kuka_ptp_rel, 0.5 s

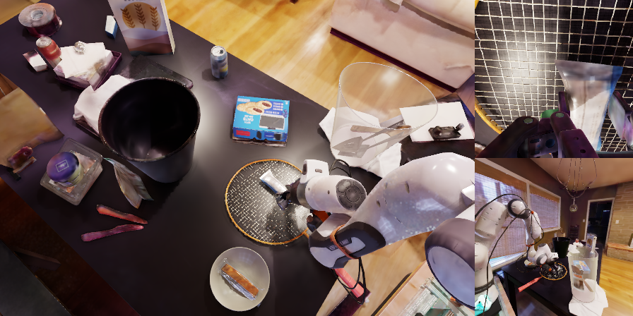R joints -13 29 -3 -143 -19 200 2, 543 -99 34, 45 -2 -89, -3 100 -4, 37. Camera 373 244 959, 35 -30 -89, -65 -76 0

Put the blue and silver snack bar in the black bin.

PTP_REL {A1 20.94, A2 -11.79, A3 -14.81, A4 3.07, A5 -2.30, A6 -16.92, A7 -5.27}
GRIP(0.5)
